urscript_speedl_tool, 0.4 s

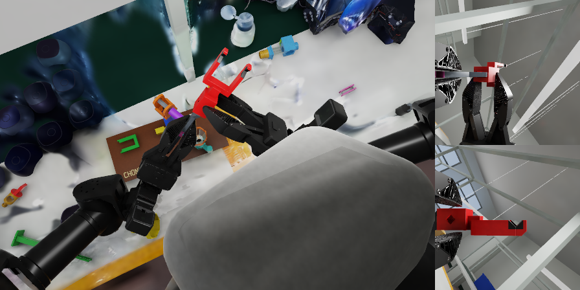R -14 495 178, -84 -41 36, 8 56 83, 36. L -56 551 160, 53 -56 64, 85 39 -36, 8. Camera 873, 0 98 20, 100 0 0

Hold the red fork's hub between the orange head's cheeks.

speedl(in_tool([0.000, -0.001, -0.029, 0.01, 0.00, 0.00]), a=5) # right
rq_move(131) # right
speedl(in_tool([0.000, 0.000, 0.000, 0.00, 0.00, 0.00]), a=5) # left
rq_move(255) # left
